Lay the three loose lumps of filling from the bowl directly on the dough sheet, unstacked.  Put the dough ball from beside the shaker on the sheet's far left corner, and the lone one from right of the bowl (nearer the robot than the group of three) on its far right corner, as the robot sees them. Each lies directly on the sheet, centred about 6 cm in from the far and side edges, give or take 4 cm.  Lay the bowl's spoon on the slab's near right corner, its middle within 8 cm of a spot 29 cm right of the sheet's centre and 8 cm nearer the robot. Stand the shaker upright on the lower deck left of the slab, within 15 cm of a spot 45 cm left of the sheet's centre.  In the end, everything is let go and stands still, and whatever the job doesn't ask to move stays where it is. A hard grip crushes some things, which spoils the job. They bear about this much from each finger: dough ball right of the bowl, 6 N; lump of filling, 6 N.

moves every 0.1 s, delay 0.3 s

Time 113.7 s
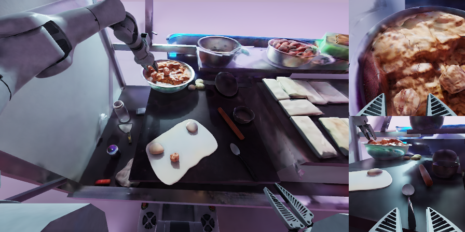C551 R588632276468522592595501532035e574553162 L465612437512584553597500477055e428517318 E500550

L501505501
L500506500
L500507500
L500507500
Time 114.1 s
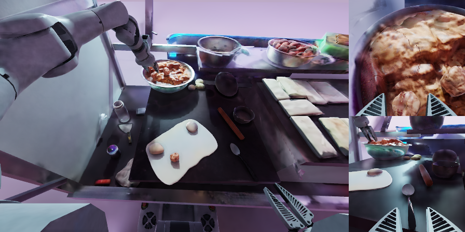C551 R588632276468522592595501532035e574553162 L466614438512584553597500477055e431518319 E500550

L500508499
L500508498
L500509497
L500509497
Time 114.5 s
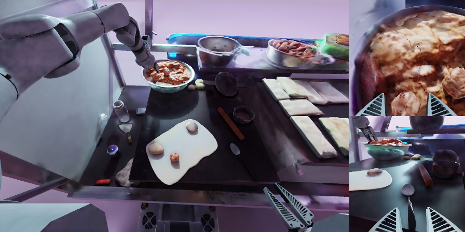C551 R588632276468522592595501532035e574553162 L466615440512584554597500477055e432518319 E500550

L500510496
L500510496
L500511496
L500511496
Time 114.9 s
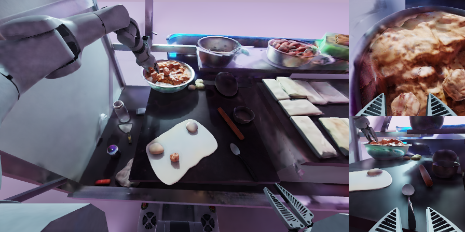C551 R588632276468521592595501532035e574553162 L466615440512583554597500477055e432518319 E500550

L499511495
L499511495
L499512495
L499513495
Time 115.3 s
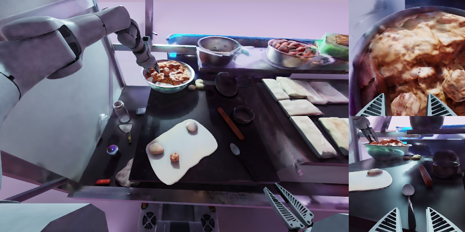C551 R588632276468521592595501532035e574553162 L466616441512583554597500477055e433519320 E500550

L498513495
L498513495
L498514494
L498513494498500501487
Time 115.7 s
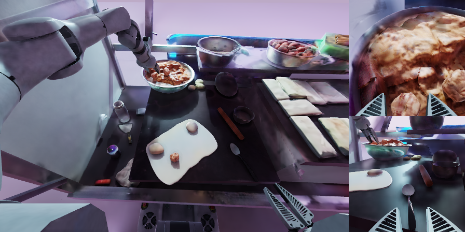C551 R588632276468521592595501532035e574553162 L466616441513583555597500477056e433519320 E500550

L498513494498500501487
L499512493497501501494
L501511493
L500510493498500500494
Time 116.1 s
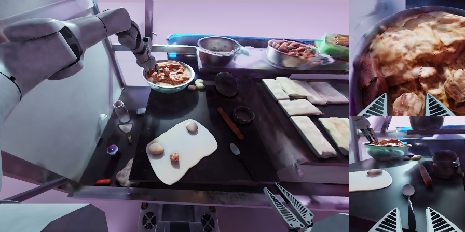C551 R588632276468521592595501532035e574553162 L465616441512583555597501478041e433519320 E500550

L499510493498500500494
L500510494
L500507496
L499507496
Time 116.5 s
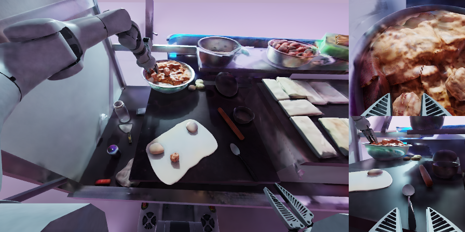C551 R588632276468521592595501532035e574553162 L466617441512583555597501477038e433519320 E500550

L499507496
L499507496
L499507496
L499507496
L499506496
L499506496
L499506497
L499506497
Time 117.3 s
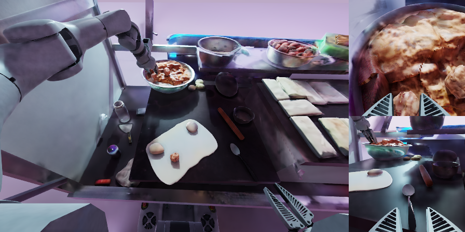C551 R588632276468521592595501532035e574553162 L466618440512583554597501477036e433520320 E500550

L499506497
L499505498
L499504499
hold
hold
